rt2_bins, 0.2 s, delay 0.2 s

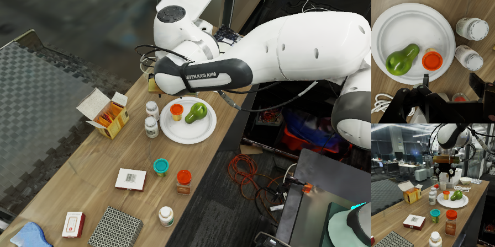R 707 -88 147, 10 -6 -99, 88 48 6, 64. Camera 372 400 851, 27 -48 -83, -87 -49 0

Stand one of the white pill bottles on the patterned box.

0 134 131 128 128 130 131 57
